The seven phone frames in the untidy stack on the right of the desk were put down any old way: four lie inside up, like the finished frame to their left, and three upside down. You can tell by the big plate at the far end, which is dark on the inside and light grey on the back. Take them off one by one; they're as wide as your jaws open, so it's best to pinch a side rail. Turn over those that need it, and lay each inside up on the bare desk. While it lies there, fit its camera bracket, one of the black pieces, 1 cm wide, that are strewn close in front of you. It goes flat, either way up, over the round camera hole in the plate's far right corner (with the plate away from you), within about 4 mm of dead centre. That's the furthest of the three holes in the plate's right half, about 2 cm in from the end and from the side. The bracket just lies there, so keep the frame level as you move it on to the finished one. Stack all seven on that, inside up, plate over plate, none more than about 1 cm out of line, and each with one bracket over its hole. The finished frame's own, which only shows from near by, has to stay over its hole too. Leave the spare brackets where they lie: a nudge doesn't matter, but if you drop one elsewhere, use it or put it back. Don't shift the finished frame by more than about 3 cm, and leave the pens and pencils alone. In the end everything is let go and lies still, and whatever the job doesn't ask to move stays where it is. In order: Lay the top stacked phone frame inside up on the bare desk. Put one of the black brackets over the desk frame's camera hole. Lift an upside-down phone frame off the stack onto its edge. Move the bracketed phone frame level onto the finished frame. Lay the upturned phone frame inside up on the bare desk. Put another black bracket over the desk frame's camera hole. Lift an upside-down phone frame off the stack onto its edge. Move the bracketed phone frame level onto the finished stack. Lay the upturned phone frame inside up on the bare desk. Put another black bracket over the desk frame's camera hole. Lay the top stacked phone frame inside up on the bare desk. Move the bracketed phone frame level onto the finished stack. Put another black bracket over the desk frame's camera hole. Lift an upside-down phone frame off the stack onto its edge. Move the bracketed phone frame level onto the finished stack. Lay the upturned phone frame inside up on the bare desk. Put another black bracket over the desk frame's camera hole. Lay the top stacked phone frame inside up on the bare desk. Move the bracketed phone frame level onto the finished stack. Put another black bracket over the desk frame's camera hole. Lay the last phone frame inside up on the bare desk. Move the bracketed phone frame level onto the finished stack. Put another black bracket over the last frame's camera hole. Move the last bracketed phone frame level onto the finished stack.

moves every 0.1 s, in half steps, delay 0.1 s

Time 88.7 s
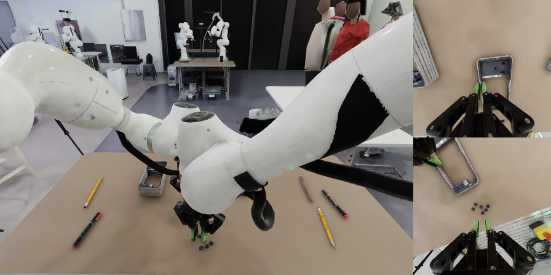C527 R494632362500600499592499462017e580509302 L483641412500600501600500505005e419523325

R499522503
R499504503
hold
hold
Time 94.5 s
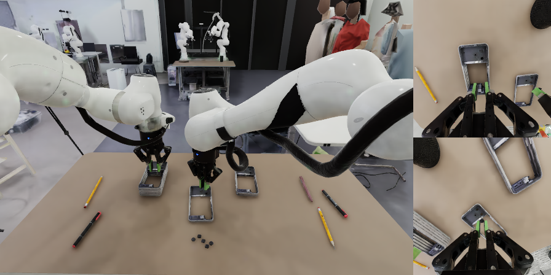C527 R497633418500600499582500442009e573531334 L449625434500600501600500501018e409521327

hold
hold
hold
hold
hold
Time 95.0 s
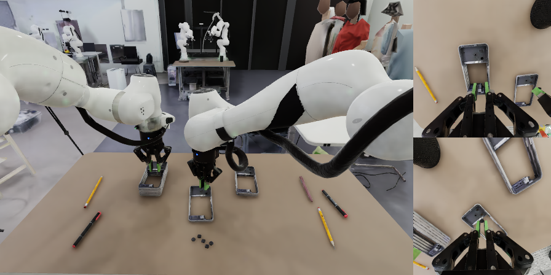C527 R497634419500600499582499442009e573531335 L449625434500600501600500501018e409521327

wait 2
R499514518
R497528536
R499538533
R499536518
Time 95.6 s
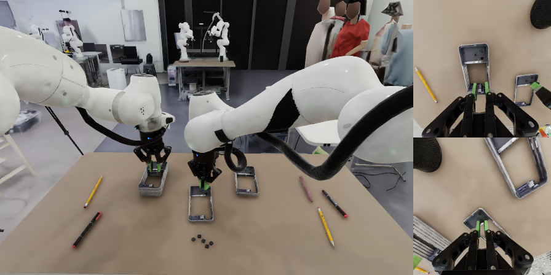C527 R497638423500600499581499442009e572534337 L449625434500600501600500501018e409521327

R497520503
R498512501
R500508500
R500506500
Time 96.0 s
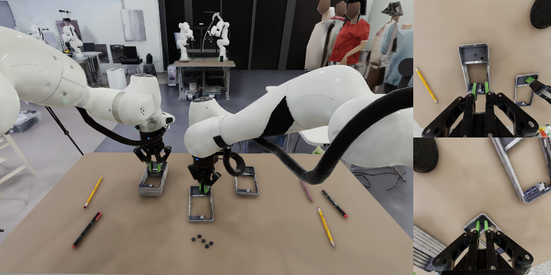C527 R496642424501600499582499442009e571537339 L449625434500600501600500501018e409521327

R500504500501498502514
R500502500501498502505
R500502500501500502505
hold
